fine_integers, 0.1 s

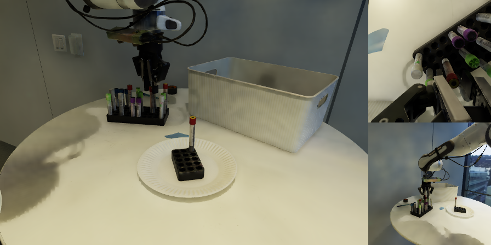R 583 17 105, -1 0 -100, 31 95 0, 30. Camera -57 -355 346, 83 34 -44, 39 -92 3
58259,1677,10467,-4889,-30961,49,3031

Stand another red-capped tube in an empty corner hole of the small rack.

58469,1632,10143,-4886,-31000,25,2966
